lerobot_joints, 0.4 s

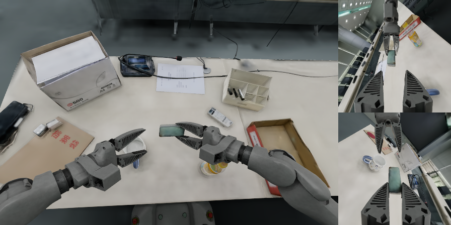R joints -38 -54 -33 -117 -6 -9 34, 546 -17 186, 51 69 -52, 75 -5 66, 45. L joints 63 60 1 -114 1 -11 -43, 501 130 210, 48 -71 -52, -73 0 -68, 80. Camera 365 63 760, 42 -7 -91, -6 -100 5
{"right_j1.pos": -38.2, "right_j2.pos": -53.8, "right_j3.pos": -32.9, "right_j4.pos": -117.0, "right_j5.pos": -6.4, "right_j6.pos": -9.2, "right_j7.pos": 34.1, "right_grip.pos": 38, "left_j1.pos": 62.5, "left_j2.pos": 60.1, "left_j3.pos": 1.1, "left_j4.pos": -114.5, "left_j5.pos": 1.1, "left_j6.pos": -10.9, "left_j7.pos": -43.2, "left_grip.pos": 67}

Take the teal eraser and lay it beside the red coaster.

{"right_j1.pos": -37.7, "right_j2.pos": -50.9, "right_j3.pos": -35.5, "right_j4.pos": -119.0, "right_j5.pos": -10.6, "right_j6.pos": -11.6, "right_j7.pos": 34.5, "right_grip.pos": 25, "left_j1.pos": 62.5, "left_j2.pos": 60.1, "left_j3.pos": 1.1, "left_j4.pos": -114.5, "left_j5.pos": 1.1, "left_j6.pos": -10.9, "left_j7.pos": -43.2, "left_grip.pos": 67}
